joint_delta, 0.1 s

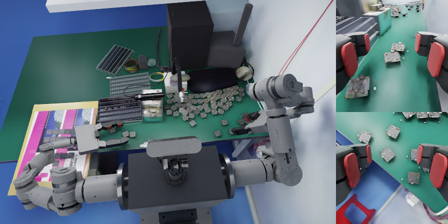R joints 30 96 22 108 -96 -83 45, 368 -462 110, 33 27 -90, 63 -78 -1, 106. L joints 52 33 -11 -51 8 -74 -47, 426 287 63, 24 -92 -31, -97 -23 -7, 106. Camera -160 24 1284, 50 -3 -87, -10 -99 -2

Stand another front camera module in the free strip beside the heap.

R500500500500500500500499 L502496497501504497494499
